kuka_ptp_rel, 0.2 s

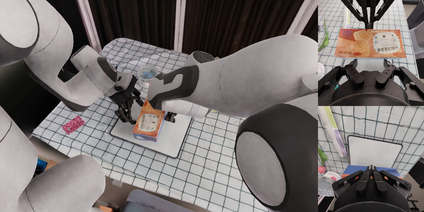R joints 33 25 7 -121 24 152 53, 453 160 89, -4 27 -96, -98 -19 -1, 1. L joints 60 16 -44 -145 -39 144 89, 432 282 72, 8 -54 -84, -99 -13 -1, 85. Camera -3 0 795, 55 24 -80, 40 -92 -1

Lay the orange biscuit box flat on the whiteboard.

R: PTP_REL {A1 -0.25, A2 0.03, A3 -0.02, A4 -0.20, A5 0.09, A6 0.13, A7 -0.37}
R: GRIP(0.0)
L: PTP_REL {A1 0.22, A2 0.26, A3 -0.04, A4 -0.08, A5 -0.29, A6 0.18, A7 0.69}
